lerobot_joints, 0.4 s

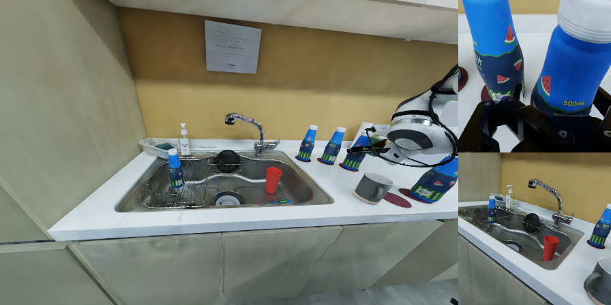R joints -29 35 -5 -97 105 154 60, 692 -419 104, 85 -8 -53, -9 -100 2, 87. Camera 122 382 379, 89 -13 -43, -12 -99 5
{"j1.pos": -29.1, "j2.pos": 34.7, "j3.pos": -4.9, "j4.pos": -97.3, "j5.pos": 104.8, "j6.pos": 154.4, "j7.pos": 59.6, "grip.pos": 100}

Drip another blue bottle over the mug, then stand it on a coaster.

{"j1.pos": -29.1, "j2.pos": 22.4, "j3.pos": -5.1, "j4.pos": -111.5, "j5.pos": 105.7, "j6.pos": 153.0, "j7.pos": 55.8, "grip.pos": 100}
